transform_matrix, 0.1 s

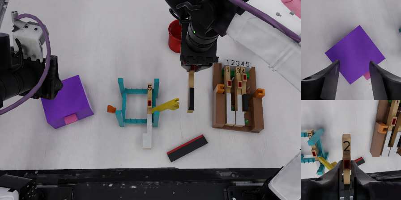R 305 -106 202, 35 -6 -93, -9 -100 3, 13. L 279 254 169, 67 -17 -72, -25 -97 0, 50. Camera -3 6 699, 40 -1 -92, -1 -100 1
right matrix: 0.932 -0.092 0.350 0.305 -0.074 -0.995 -0.065 -0.106 0.354 0.034 -0.935 0.202; gripper: 0.013
left matrix: 0.698 -0.246 0.672 0.279 -0.177 -0.969 -0.171 0.254 0.694 0.001 -0.720 0.169; gripper: 0.050

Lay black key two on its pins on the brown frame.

right matrix: 0.929 -0.085 0.361 0.328 -0.075 -0.996 -0.042 -0.180 0.363 0.012 -0.932 0.195; gripper: 0.000
left matrix: 0.699 -0.245 0.672 0.279 -0.176 -0.970 -0.170 0.254 0.693 0.000 -0.721 0.169
